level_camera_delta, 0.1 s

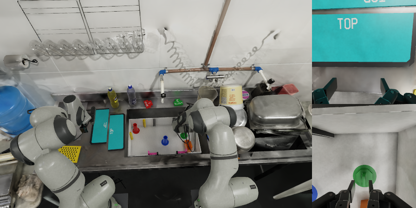R 232 1392 672, -1 100 0, 100 1 5, 30. L -495 1205 626, 0 100 0, 7 0 -100, 84. Camera 1250, 0 83 56, 100 0 0

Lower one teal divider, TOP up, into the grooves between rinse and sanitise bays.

R482476493493501507501 L500500500
